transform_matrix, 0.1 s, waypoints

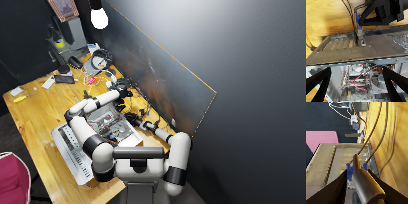R 463 130 48, 53 85 -3, -1 -3 -100, 33. L 452 179 204, -7 12 -99, -86 -51 0, 87. Camera -195 -29 1271, 54 -3 -84, -1 -100 3
right matrix: 0.849 -0.013 0.528 0.463 -0.528 -0.029 0.849 0.130 0.005 -1.000 -0.031 0.048; gripper: 0.033
left matrix: 0.503 -0.861 -0.071 0.452 -0.853 -0.509 0.116 0.179 -0.136 0.002 -0.991 0.204; gripper: 0.087

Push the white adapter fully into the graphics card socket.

right matrix: 0.859 -0.019 0.512 0.457 -0.513 -0.017 0.858 0.138 -0.007 -1.000 -0.024 0.053; gripper: 0.000
left matrix: 0.503 -0.861 -0.071 0.452 -0.853 -0.508 0.117 0.178 -0.137 0.002 -0.991 0.204; gripper: 0.089
